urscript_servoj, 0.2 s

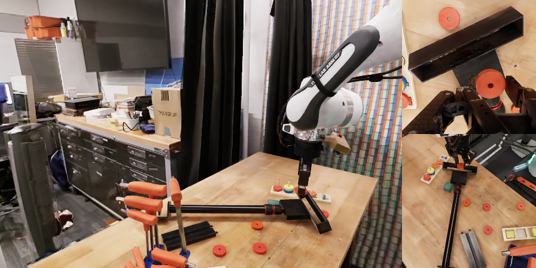R joints -22 -3 -9 -143 2 141 -53, 405 -241 115, 2 0 -100, -35 94 -1, 35. Camera 153 463 475, 68 -69 -25, -72 -70 -2
servoj([-0.3827, -0.0534, -0.1630, -2.4897, 0.0317, 2.4616, -0.9274])
rq_move(141)

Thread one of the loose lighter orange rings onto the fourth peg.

servoj([-0.4048, 0.0894, -0.1853, -2.3181, 0.0616, 2.4054, -0.9915])
rq_move(255)
